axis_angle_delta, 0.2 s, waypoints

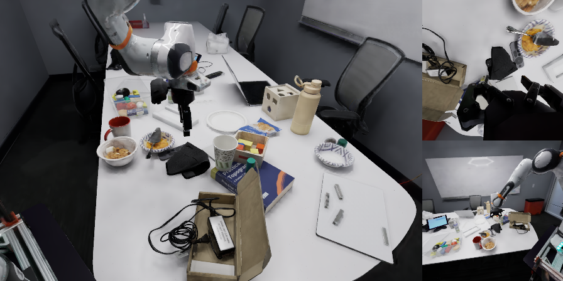R 585 185 174, 0 -2 -100, 57 82 -2, 88. Camera 125 -336 634, 61 53 -59, 67 -74 3

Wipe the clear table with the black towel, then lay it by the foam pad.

position: -0.8 0.0 0.4; rotation: 0.74 -0.03 -0.68 1.5; gripper: 8.8
